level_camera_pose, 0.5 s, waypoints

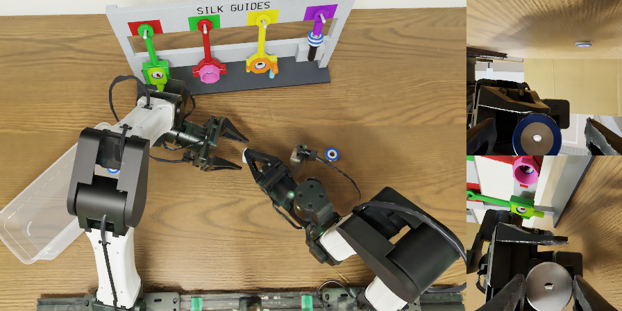R 42 799 265, -63 20 75, 25 97 -6, 33. L 17 809 276, 91 34 -23, 24 2 97, 57. Camera 904, 0 95 32, 100 0 0
R511700316437520575525597494033 L504702319591534477524502597057

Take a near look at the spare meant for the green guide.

R511700316437520575525597495000 L505700318591534477524501597058
